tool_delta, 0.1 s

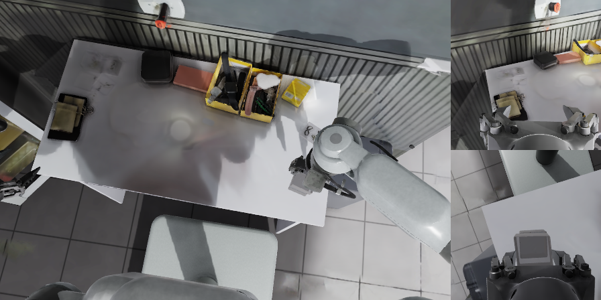R 216 1040 211, 0 100 0, -90 0 43, 61. L -481 903 230, 43 57 70, 85 0 -52, 89. Camera 1113, 0 96 27, 100 0 0

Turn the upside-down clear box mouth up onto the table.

R501501499500500500490
